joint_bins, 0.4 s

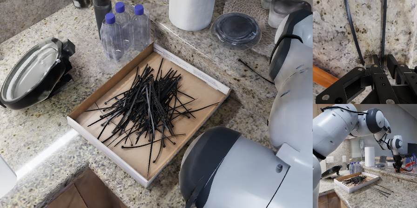R joints -9 43 4 -71 -2 116 -77, 753 -86 133, 3 1 -100, -95 31 -2, 19. Camera 98 12 861, 49 28 -82, 50 -86 0

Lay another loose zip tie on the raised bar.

128 127 127 127 129 128 127 53
